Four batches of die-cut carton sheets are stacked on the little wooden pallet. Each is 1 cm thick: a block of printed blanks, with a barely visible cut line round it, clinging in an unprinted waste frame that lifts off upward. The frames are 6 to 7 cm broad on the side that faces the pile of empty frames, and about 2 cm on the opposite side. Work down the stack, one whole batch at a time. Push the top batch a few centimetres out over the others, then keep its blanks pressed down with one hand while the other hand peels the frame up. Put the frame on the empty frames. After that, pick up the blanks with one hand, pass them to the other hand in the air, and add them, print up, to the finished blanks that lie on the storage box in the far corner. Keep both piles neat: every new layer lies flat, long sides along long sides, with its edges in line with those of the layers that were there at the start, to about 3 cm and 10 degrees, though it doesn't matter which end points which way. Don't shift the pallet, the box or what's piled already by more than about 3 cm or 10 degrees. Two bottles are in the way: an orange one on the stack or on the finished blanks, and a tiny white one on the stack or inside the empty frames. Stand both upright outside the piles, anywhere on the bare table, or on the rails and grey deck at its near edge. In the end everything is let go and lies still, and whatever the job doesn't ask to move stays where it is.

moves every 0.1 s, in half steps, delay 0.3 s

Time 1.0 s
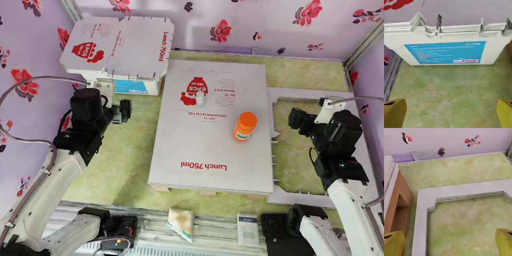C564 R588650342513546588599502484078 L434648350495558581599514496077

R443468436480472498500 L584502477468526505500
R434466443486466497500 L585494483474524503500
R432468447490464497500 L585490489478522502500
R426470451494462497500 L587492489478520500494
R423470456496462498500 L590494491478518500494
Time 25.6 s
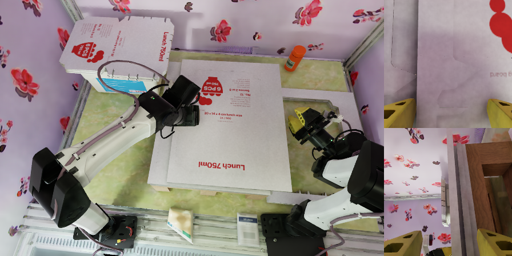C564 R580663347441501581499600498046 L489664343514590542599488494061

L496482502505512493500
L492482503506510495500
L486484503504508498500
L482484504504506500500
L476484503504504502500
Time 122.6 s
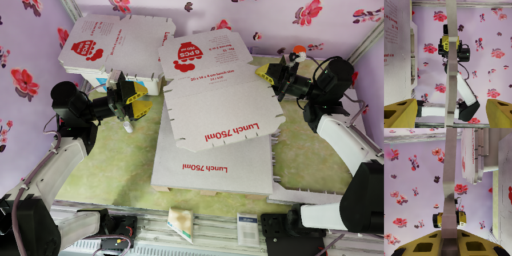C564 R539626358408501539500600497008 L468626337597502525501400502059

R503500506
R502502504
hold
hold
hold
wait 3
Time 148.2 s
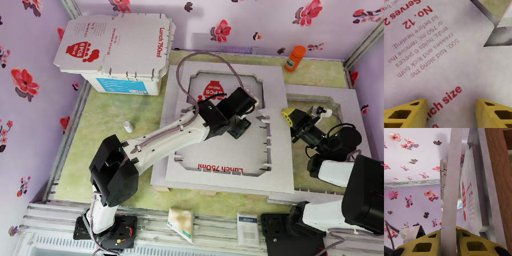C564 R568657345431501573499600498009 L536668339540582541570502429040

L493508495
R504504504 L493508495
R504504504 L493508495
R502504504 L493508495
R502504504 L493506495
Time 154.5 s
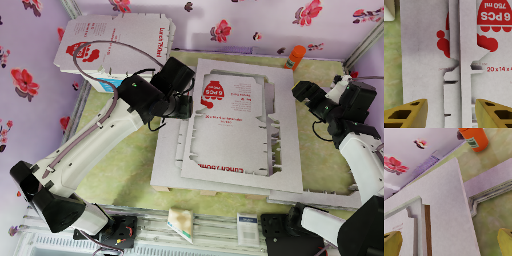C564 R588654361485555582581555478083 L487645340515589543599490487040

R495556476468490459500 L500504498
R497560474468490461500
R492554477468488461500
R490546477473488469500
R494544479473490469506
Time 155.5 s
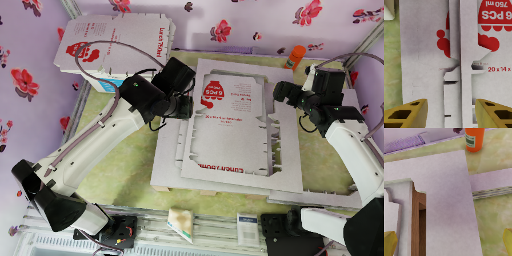C564 R579655362503567574598514483092 L487646340515589543599490487040

R505542473478494486500
R503542474479494488500
R501540476481494490500
R500536478481494492500
R500528482485496496500
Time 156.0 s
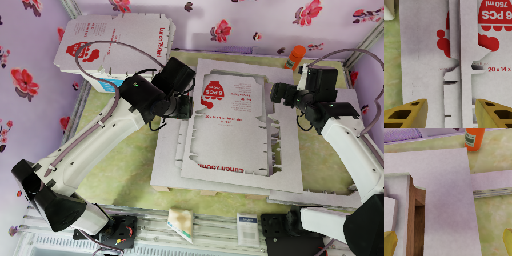C564 R579656362507570571599505485092 L487646340515589543599490487040

R501520488492498497500
R499510492
R500506496
R500504498
R500506498
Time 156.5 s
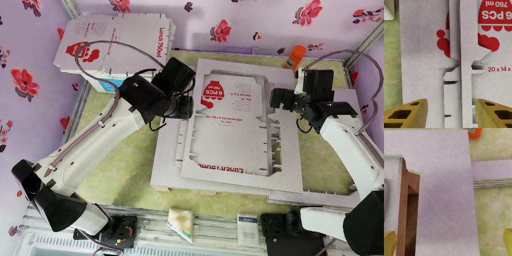C564 R579660360508575566599500488092 L487646340515589543599490487040

R500506498
R502506498
R502504498
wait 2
R500496502
R500496502
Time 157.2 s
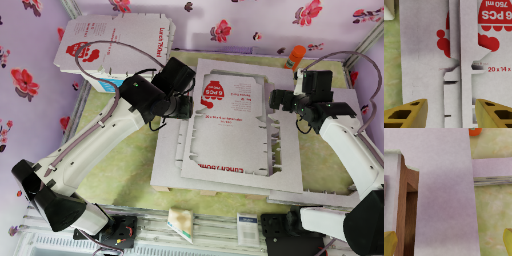C564 R578661359508575565599499488092 L487646340515589543599490487040

R497512506
R495530509
R495542511
R493546513
R496544515
R496540517506500501500
R498522516506500501460
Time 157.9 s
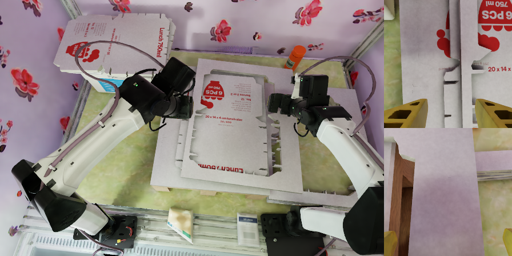C564 R578667358508576564599499488092 L487646340515589543599490487040

R498512516506500501460
R497508510502500502460
R499504510502500500460
R499504510502500500460
R499504510502500500460
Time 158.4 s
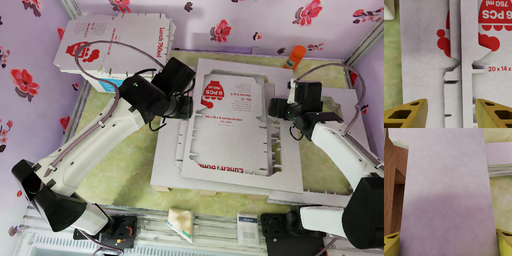C564 R578673359508576565599500488070 L487646340515589543599490487040

R499490510
R499476506498500500490
R500442504494500501490
R498408504490500501490
R498380504488500501490
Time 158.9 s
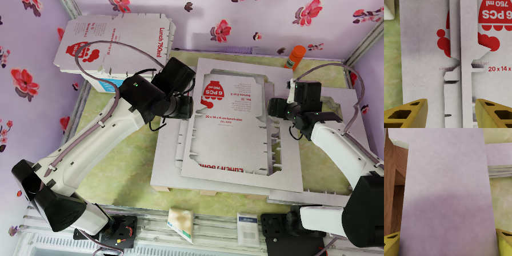C564 R578673359508575565599500489070 L487646340515589543599490487040

R498360504492500505490
R494376503497500506490
R491404493497498508490
R489444487495498509490
R490466485495498509490
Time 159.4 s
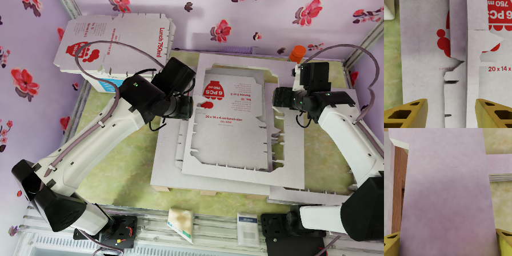C564 R579660361511580559599496488070 L487646340515589543599490487040

R489466493501498510490
R488456501507498509490
R489450507511500511490
R489448509513500511490
R489452509513500511490
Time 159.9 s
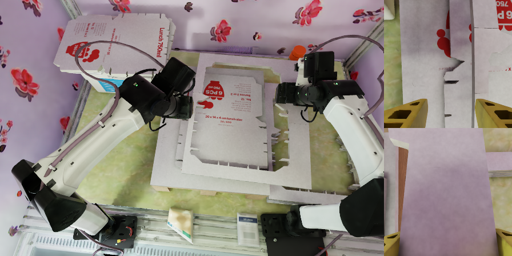C564 R579657359511584553599494489070 L487646340515589543599490487040

R489464507511500511490
R490476501507500509490
R494484497505500506490
R498484496
R500484498
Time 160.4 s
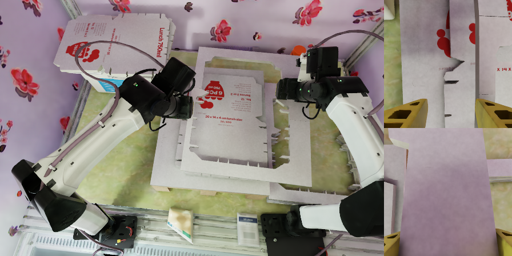C564 R578652361509583556599497489070 L487646340515589543599490487040

R500486498
R498488500
R498492502
R498496502
R498496502
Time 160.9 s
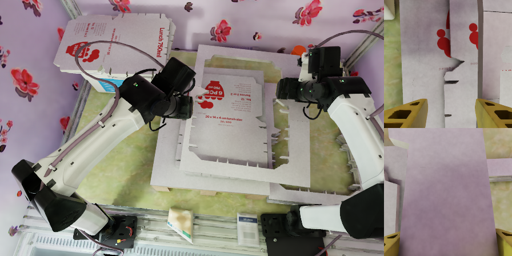C564 R578651360508582556599498489070 L487646340515589543599490487040

R498498502
R498498502
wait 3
R508500501
R516500500
R542502500
R566506497
R584510497500494498490
R588514497500490496490
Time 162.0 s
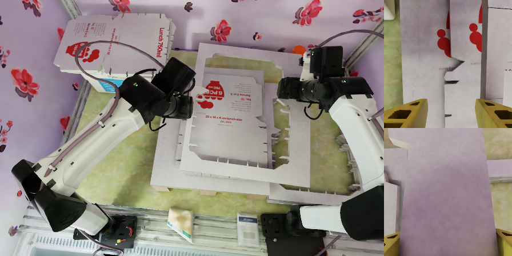C564 R579650360508582557599499488070 L487646340514589543599490487040

R580520498498486496490
R576522500498484496490
R575524502498484496490
R579528506498484496490
R553530510496484498490
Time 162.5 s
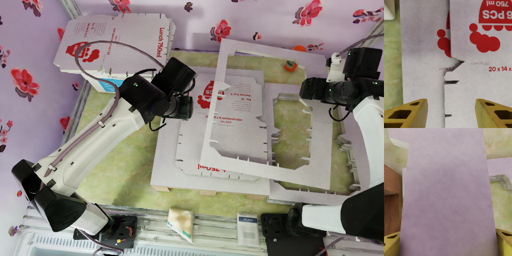C564 R597649358509581558599501484070 L487646340514589543599490487040

R556538512494484499490 L502504500
R562546512492484501490 L504508500
R573548508490484503490 L504512500
R561548506490488501490 L504510502
R559550504490486503490 L509516505502502498507
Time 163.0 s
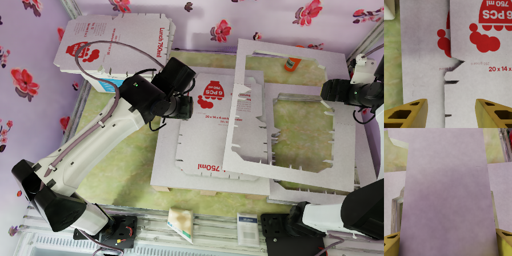C564 R611647357509579560599500486070 L487646340514589543599491487040

R559552502488484505490 L513522507504502496507
R571554503489484507490 L519530510504502496500
R556558496487488507490 L521514512507502493500
R553564488485488508490 L528510515509502491507
R551566489483486510490 L530516515509504491507
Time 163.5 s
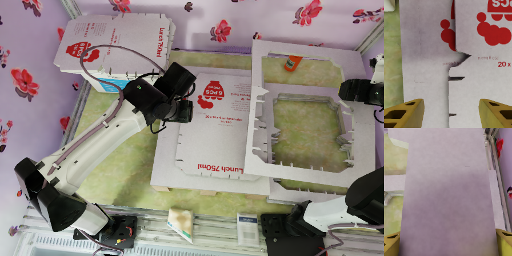C564 R626646358509577563599498488070 L486651339512591539599493487046

R564566493485484512490 L532526513509504491500
R547568489483488512490 L528516513509504491500
R542590479481490512490 L530518515509504491505
R534608476481488514490 L534520517509504491505
R526608481484488516490 L532522517509504491500
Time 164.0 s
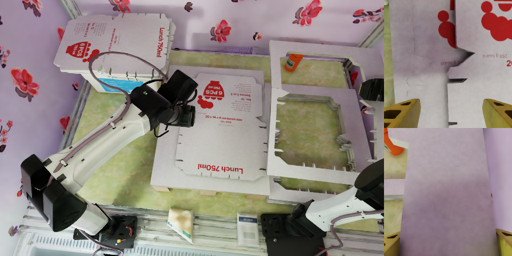C564 R642646358511576564599495489069 L487658338512591539599493486053

R516626478483488514490 L532518515507504493500
R503638476485490510490 L528510515509502491500
R490640479487490509490 L528502513509502491500
R481650474487490509490 L521498512507502491500
R485642473488492505490 L519492512507502493500
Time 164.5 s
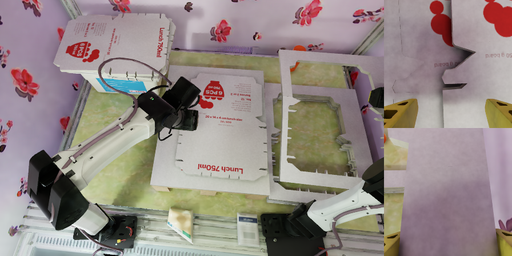C564 R651653355511577562599494490069 L489664339512591539599493485057

R492614477492494503490 L519492512507502493500
R492600479494494503490 L519492512507502493500
R494590481498494504490 L519492510507502493500
R492594479501494506490 L515492508505502493500
R486602477501494508490 L511496505
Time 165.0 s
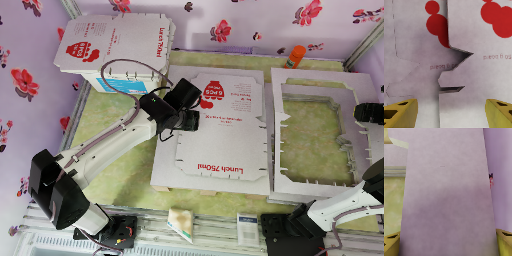C564 R649671352509579561600495492069 L490665339513591540599492485057

R482602478501494508490 L504498504
R482602482503492508490
R484586486501492508523
R487572489499492506523
R487566489495492507521
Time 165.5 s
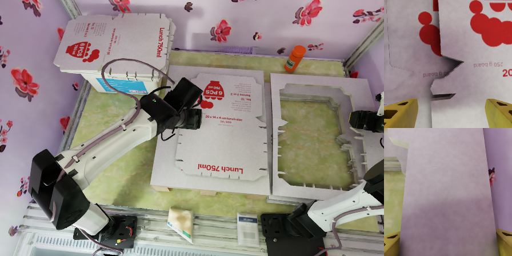C564 R650679351511576565599493491069 L492663341516589542598490484057

R480578480487494509500
R479588472481496512500
R479590468479498512500
R479588468479498512500
R483576472481498510500
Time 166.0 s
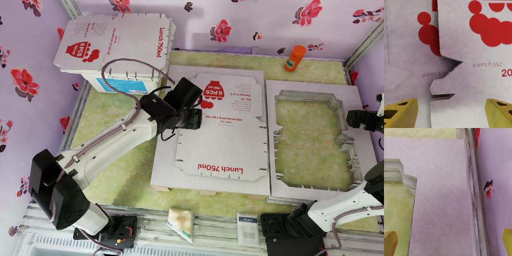C564 R651677353511569571599492493091 L492663341516589542598490484057

R492520481494500499500
R501472488503500488500
R503446494510502483500
R510436501512502481500
R515422506514502478500
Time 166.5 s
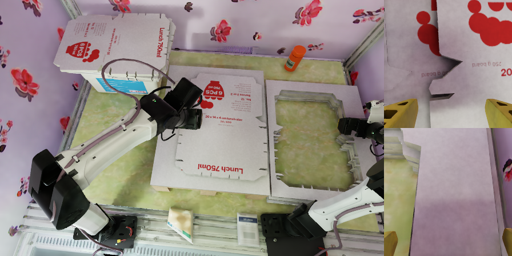C564 R647688350505575566600498494091 L492663341517589542598490484057

R515424506514502478500
R513430505514502480500
R510436503512502481500
R510440503512502483500
R510440503510502483500
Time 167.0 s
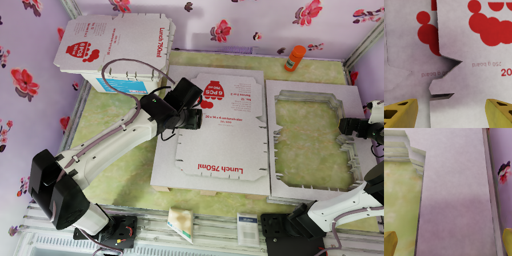C564 R647684349509572569600493494092 L492663341517589542598490484057

R510440503510502483500
R510440501512502483500
R510444501510502485500
R508452501509502487500
R508456503509502487500
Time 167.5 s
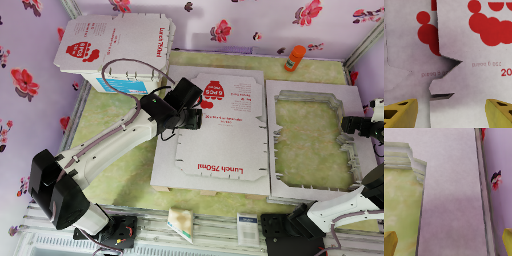C564 R647679349511569571599490494092 L492663341517589542598490484057

R508456503509502487500
R508458503507502487500
R508456501507502489500
R508462501507502489500
R506476501503502492500
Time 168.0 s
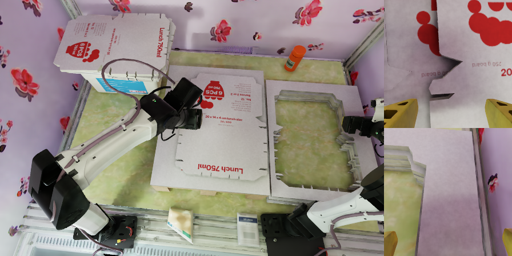C564 R647678349512568572599488494092 L492663341517589542598490484057

R506492501
R504504500
R502504500
hold
hold
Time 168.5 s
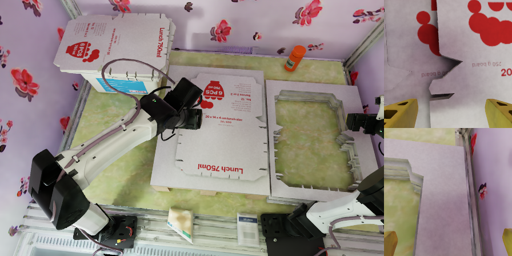C564 R648672349516565574598483493092 L492663341517589542598490484057

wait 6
R474484505505502510491 L500508500
R450466507512506515491 L500514500
R430450505516510522494 L500520500
R432454505516508520500 L502512504
R432454503519510524491 L507512509
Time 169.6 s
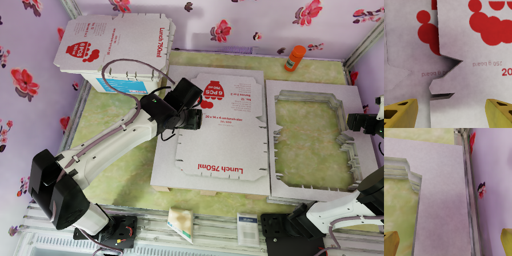C564 R648672349517565574598484492086 L492664340516590542598490484057

R425464498519510532491 L511510513508500495500
R419468498520510534495 L513512513508500495500
R423468498526510539500 L524504514508500495500
R429472497531510545500 L535500512508498495500
R431484493532508551493 L547496511507498489500
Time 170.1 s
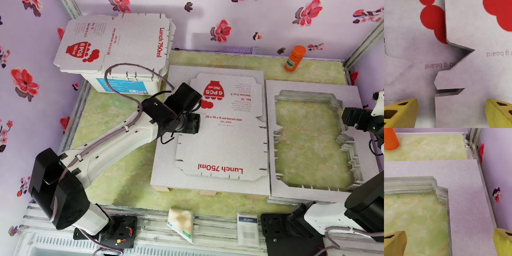C564 R636664350514560578599495486075 L490668339514591539598492484057

R429488493534506555493 L557492508504498485500
R427484494534504555493 L569492505502498484500
R425480494534502555500 L577490504502498484500
R423476494534498555494 L585490503503498486500
R423474494534496557500 L598490498503500486500
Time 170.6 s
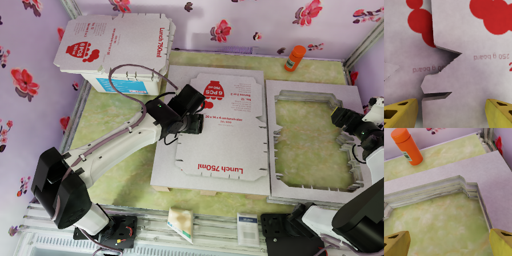C564 R625664347507552585595523478067 L494669339515590541598491483057

R423478492530494557494 L602490493501502486500
R423476490528492557500 L596490492501500486500
R422476488526490558494 L574490492499500486500
R420476486524488558500 L553492492499500486500
R420478486522486558494 L510490497499500490500
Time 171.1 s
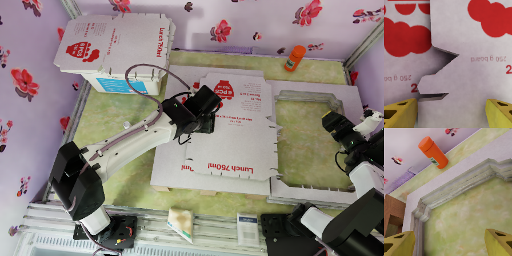C564 R613664343495540592581555480059 L503668340515589543598491484058

R420478486520484558500 L476488501499500494500
R441476490517486542500 L478490500499500494500
R440476488514484541500 L483490496499502494500
R436476485513482543500 L488488497
R427486480509478551492 L490488499
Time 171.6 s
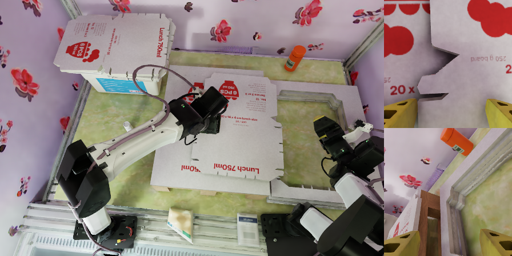C564 R601665340481527594557581488050 L507669339517589543598489484058

R431490479507478552492 L490488499
R450488485506482540500 L490488499
R459496488504482538500 L490488499
R465502490502480536500 L492488501
R465508488500480534500 L496488500
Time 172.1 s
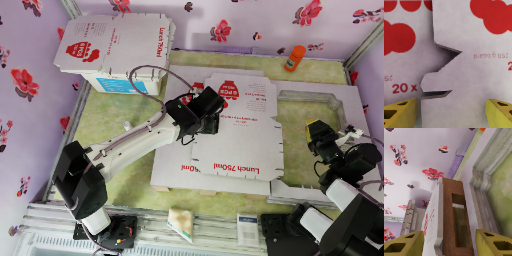C564 R591665338469517594533594494043 L506669339519589542598487483058

R468502487503482524500 L500490502
R475496489504484520500 L502490502
R479502490502484520500 L502490502
R483510490498484522500 L502492502
R483512490498482522500 L502492502
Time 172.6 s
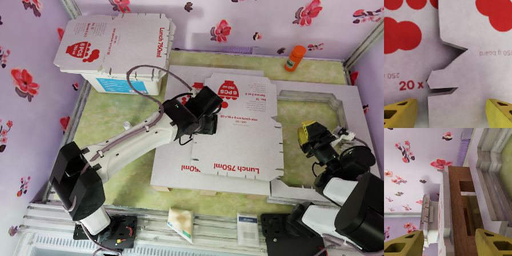C564 R588667337460511591514599495043 L504669339518589541598488483058

R485506490500484518500 L502496502
R489498489501488512500 L502498502
R491490491505492506500 L502498502
R493490493504494502500 L502498502
R493496493 L502498502
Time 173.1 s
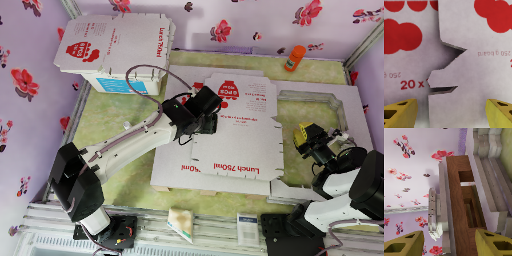C564 R586670337452507588502600492043 L504668339519589542598487483058

R495500492 L502498502
R495500492
R495502494
R496504496 L502498502
R498504496 L502498502
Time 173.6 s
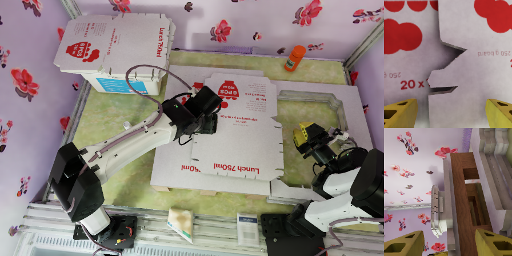C564 R585669337451505587501600495043 L504668339519589542598487483058

R498504496
R498504498 L502498502
hold
hold
hold
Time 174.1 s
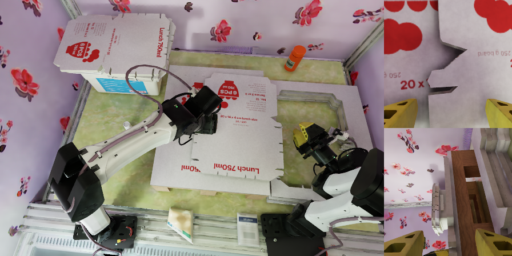C564 R585669337449505586501600495043 L504668339519589542598487483058

hold
R488500499500496500500 L490470503507498491500
R478500500500490500500 L480440504516496482500
R470500499500488500500 L472420505522494476500
R458500500500482500500 L460420506513490466500
R450500499500478500500 L457434509500486460500
R443500498500476500500 L450456505487486453500
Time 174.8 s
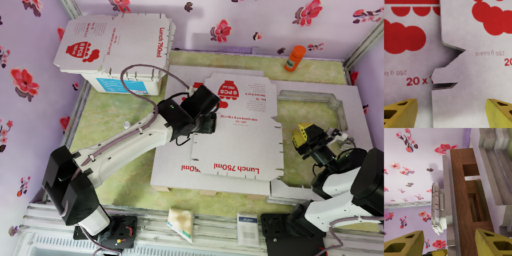C564 R584669336448505586500600495043 L503663338522587545597484483058

R443500498500476500500 L449466495481488450500
R448500500500476500500 L450466487480492444500
R452500499500478500500 L454460485482496442500
R460500502500484500500 L458454484486498439500
R466498506502490500500 L460450486487500437500
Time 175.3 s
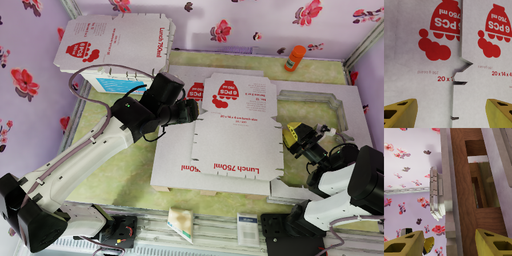C564 R573669336437505578501600495043 L489648340535580549592462495058

R479498506 L485466488493504452500
R487496507 L483464488495506452500
R491494509 L479460488497508450500
R493496509 L479466492497508456500
R497498508500506498460 L471454493501508454500
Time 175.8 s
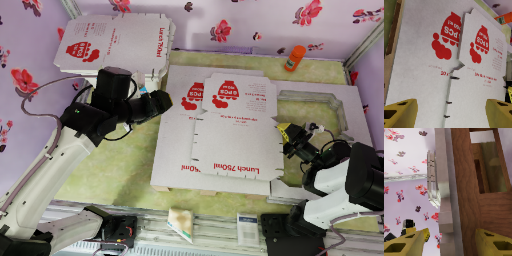C564 R566670335429505571501600494043 L475639338554569548576436506058

R503498508500506498460 L473448489505512449500
R503498508500506498480 L477460490503510455500
R503500508496506500492 L491462491507512453500
R503500508496506500492 L507462491508518447500
R503502508496506500492 L514468495510522441500
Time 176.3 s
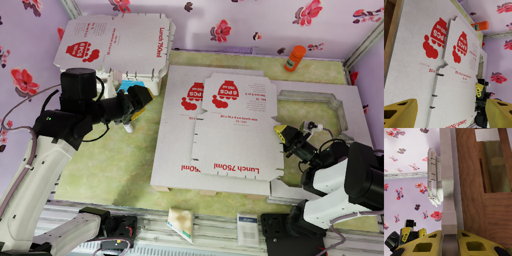C564 R564669335429504570502600496009 L464632337568555549558419510058

R503502506 L516464500510524439500
R505494506 L528462499512532440500
R505484506498504502492 L532456499512536442500
R507460505500504504492 L534460498511544449500
R507436505503504506492 L532470501505550453500
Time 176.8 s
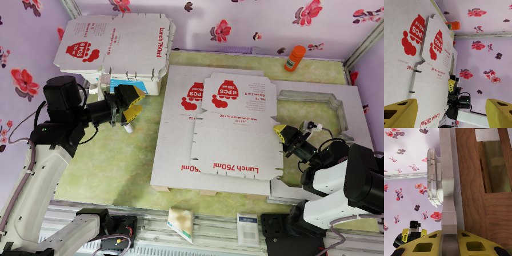C564 R564669336429505571502600495009 L463630337582532547531405509058

R507412505505502508492 L522480496505540469500
R505394508505500510492 L513486489506528481500
R505390510507498509492 L506488481509518491500
R501376510511494507492 L503498486506512495500
R499364510515492506492 L501512490502510498500
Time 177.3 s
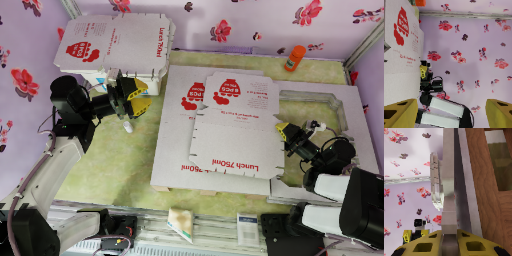C564 R564664335432506573501600492008 L468625340595506531504400506058

R497358508517490506492 L501518492500508500500
R482358516519484504492 L500518496
R468360523520478502492 L498514502
R468378521520478500492 L498510504
R455388529522472498492 L500506502
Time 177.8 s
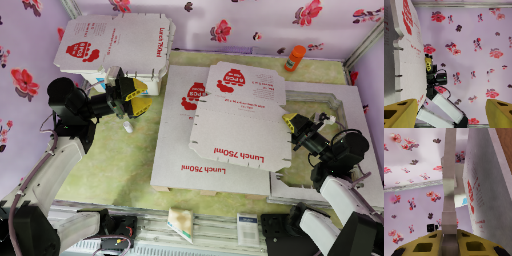C564 R565650337434505575495599489008 L469622337597502525501400502058

R448398538522468496492
R451410535522470496492
R450406539526470495492
R448402542530470495492
R452402541532470495492
